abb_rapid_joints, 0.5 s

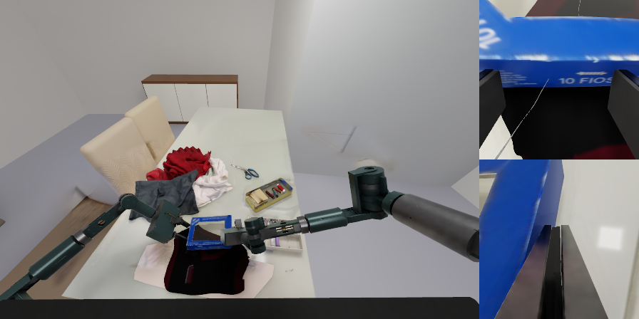R joints -30 95 -16 -81 21 65 102, 457 20 47, 56 28 -78, 19 -96 -20, 0. L joints -96 -65 121 -104 -57 78 51, 446 240 52, -5 -61 -79, -99 -8 13, 59. Torso joints 196. Base. Camera 104 0 780, 76 -1 -66, 0 -100 0
T_ROB_R: MoveAbsJ [-29.9,95.0,-15.6,-81.4,21.0,64.6,101.7], vmax, fine, tool0;
T_ROB_R: g_MoveTo 0.0;
T_ROB_L: MoveAbsJ [-96.1,-65.4,121.1,-104.4,-57.4,77.8,50.8], vmax, fine, tool0;
T_ROB_L: g_MoveTo 59.2;
Set_torso [196.0];
Set_base [0.0,0.0,0.0];

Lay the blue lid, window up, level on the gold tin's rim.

T_ROB_R: MoveAbsJ [-28.5,93.6,-12.7,-85.2,22.6,67.7,99.7], vmax, fine, tool0;
T_ROB_L: MoveAbsJ [-97.2,-64.5,120.6,-108.0,-58.4,80.3,47.7], vmax, fine, tool0;
T_ROB_L: g_MoveTo 60.0;
